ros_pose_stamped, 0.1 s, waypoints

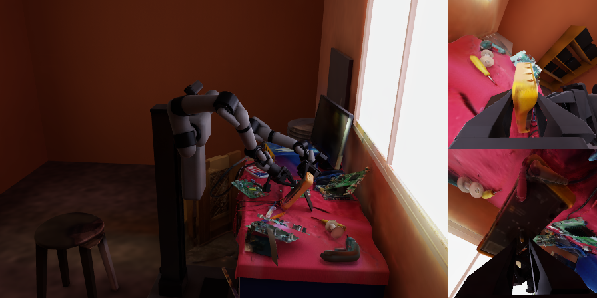R 505 -82 106, 82 -5 -58, -28 83 -48, 21. L 566 -78 131, -17 -98 -14, -81 5 58, 33. Base. Camera 419 -1749 876, -13 93 -34, 99 14 0
right_pose: {position: {x: 0.5054, y: -0.0816, z: 0.1058}, orientation: {x: -0.247, y: 0.853, z: -0.157, w: 0.433}}
right_gripper: {position: 0.0212}
left_pose: {position: {x: 0.5657, y: -0.0779, z: 0.1311}, orientation: {x: 0.642, y: -0.400, z: 0.248, w: 0.606}}
left_gripper: {position: 0.0327}
base: {forward: 0.0000, left: 0.0000, turn_left: 0.000}

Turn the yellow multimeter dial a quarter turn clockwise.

right_pose: {position: {x: 0.5037, y: -0.0839, z: 0.1018}, orientation: {x: -0.246, y: 0.853, z: -0.159, w: 0.432}}
right_gripper: {position: 0.0207}
left_pose: {position: {x: 0.5670, y: -0.0778, z: 0.1309}, orientation: {x: 0.644, y: -0.396, z: 0.250, w: 0.605}}
left_gripper: {position: 0.0256}
base: {forward: -0.0002, left: 0.0000, turn_left: 0.000}
